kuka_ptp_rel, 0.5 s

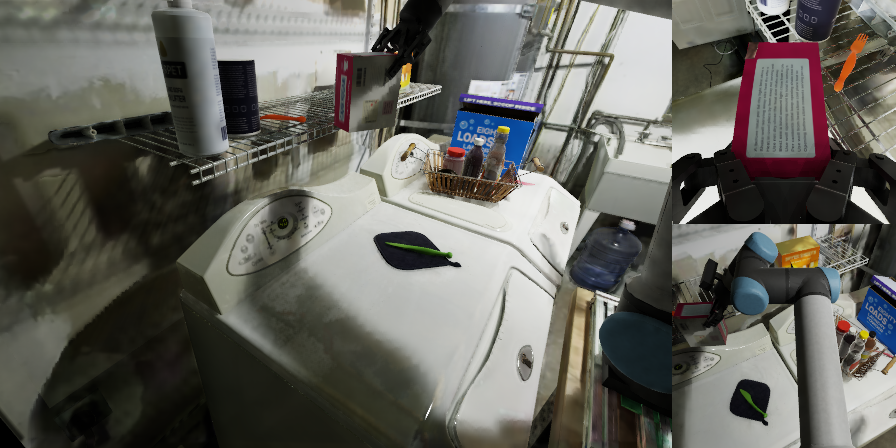R joints -207 -78 67 -79 -51 -92, 644 1 427, 27 56 -78, 91 -42 1, 58. Camera 275 679 498, 48 -71 -51, -81 -59 5

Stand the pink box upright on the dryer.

PTP_REL {A1 7.59, A2 -2.29, A3 23.64, A4 -19.94, A5 0.69, A6 -1.50}
GRIP(18.0)
